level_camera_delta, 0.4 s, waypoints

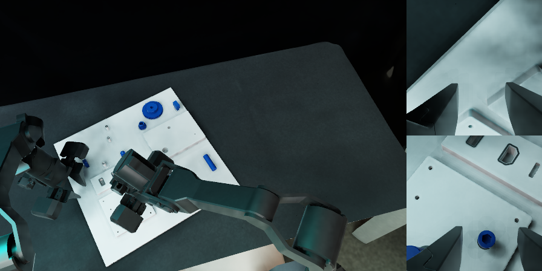R -182 743 255, -54 79 27, 45 0 89, 33. L -326 764 264, 26 96 -6, 24 0 97, 28. Camera 807, -1 88 48, 100 2 0

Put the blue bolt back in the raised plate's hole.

R500527498500500500499 L500500500500500500501
